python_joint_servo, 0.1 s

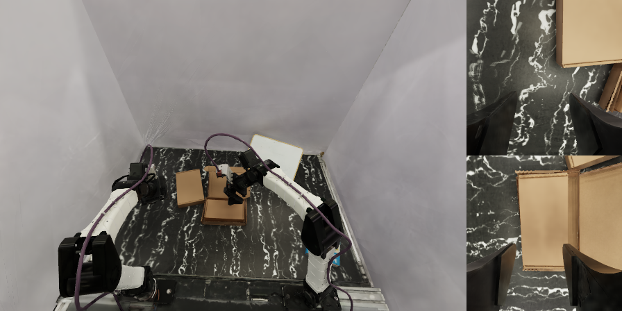R joints 34 111 99 -50 -36 -42, 327 14 170, -2 70 -72, 100 -4 -7, 59. L joints 8 80 58 -37 7 -12, 324 321 130, 53 -5 -84, 24 -95 21, 59. Camera -104 6 887, 68 0 -73, 3 -100 3
right.servo_j([0.593, 1.942, 1.724, -0.866, -0.636, -0.735])
right.gripper.move(0.059)
left.servo_j([0.138, 1.402, 1.017, -0.640, 0.122, -0.208])
left.gripper.move(0.059)

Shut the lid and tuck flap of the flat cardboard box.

right.servo_j([0.563, 1.870, 1.719, -0.901, -0.682, -0.798])
right.gripper.move(0.060)
left.gripper.move(0.060)
